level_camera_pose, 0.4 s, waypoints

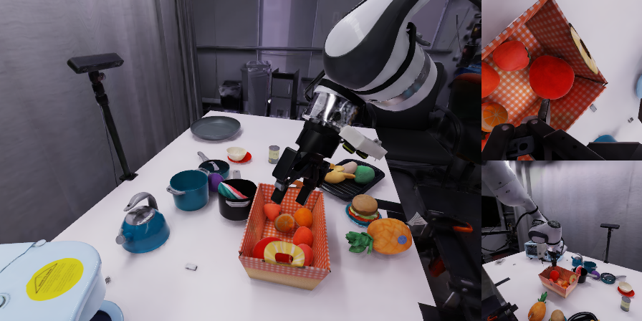R 95 334 393, -38 87 -32, -67 -50 -55, 88. Camera 525, 0 51 86, 100 0 0
R524583348462587468433450445088

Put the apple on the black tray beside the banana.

R520612349462587468433450445088
